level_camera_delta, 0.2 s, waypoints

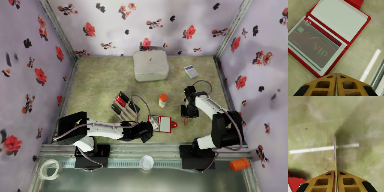R 265 929 387, -3 100 0, 99 3 -12, 0. L 36 920 291, 52 79 34, 53 1 -85, 0. Camera 977, 0 87 50, 100 0 0

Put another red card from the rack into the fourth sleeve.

R500490499500500500499 L500500500500500500500
